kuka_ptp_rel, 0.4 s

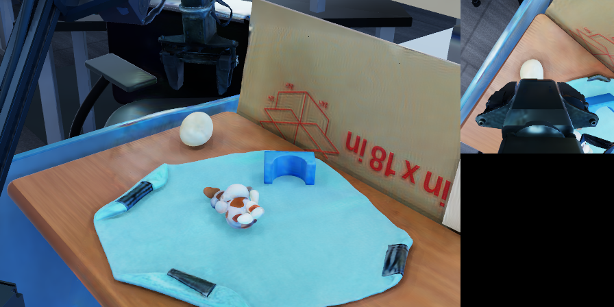R joints 37 47 -44 -1 83 -1, 378 286 89, 8 3 -100, 62 -78 3, 51. Camera -37 -358 398, 51 72 -48, 81 -58 0

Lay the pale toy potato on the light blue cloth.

PTP_REL {A1 0.02, A2 0.54, A3 0.28, A4 0.00, A5 -0.79, A6 0.03}
